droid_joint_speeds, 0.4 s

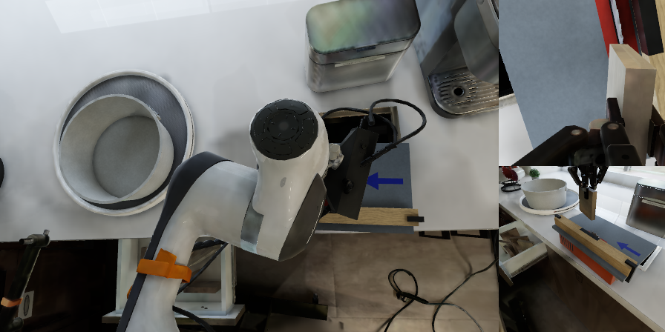R joints -14 2 -2 -109 -5 112 -92, 545 -179 233, -2 -8 -100, -98 22 0, 17. Camera 456 -173 881, 17 17 -97, 9 -98 -16

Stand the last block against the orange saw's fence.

[-0.12, 0.10, -0.08, 0.10, 0.03, 0.03, -0.35, 1.00]
